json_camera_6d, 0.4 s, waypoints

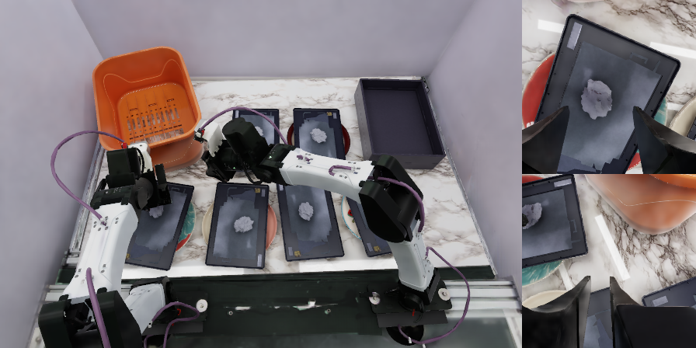R -137 -16 843, -81 -1 59, 36 -80 49, 20. L -287 60 827, -12 -11 99, 97 -21 10, 67. Camera 851, 0 -49 -87
{"right": {"position": [-0.137, -0.016, 0.843], "rotation": [-0.461, -0.606, -0.649, 0.362, -0.796, 0.485], "gripper": 0.020}, "left": {"position": [-0.287, 0.060, 0.827], "rotation": [-0.198, -0.971, -0.134, 0.973, -0.212, 0.096], "gripper": 0.067}}

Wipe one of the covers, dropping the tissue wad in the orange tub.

{"right": {"position": [-0.213, -0.006, 0.862], "rotation": [-0.453, -0.503, -0.736, 0.181, -0.860, 0.477], "gripper": 0.020}, "left": {"position": [-0.291, 0.057, 0.826], "rotation": [-0.185, -0.972, -0.146, 0.973, -0.202, 0.112], "gripper": 0.066}}
